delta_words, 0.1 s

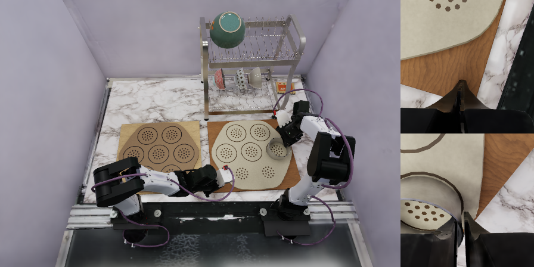R 400 928 477, -7 97 25, 83 -8 55, 5. L 74 942 279, 73 65 24, 31 0 -95, 0. Camera 972, 0 87 50, 100 0 0

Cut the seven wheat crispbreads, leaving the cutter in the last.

R left 7 down 25 near 20 tipnear 8 ccw 13 close 5 L left 19 down 21 near 7 tipnear 2 tipleft 5
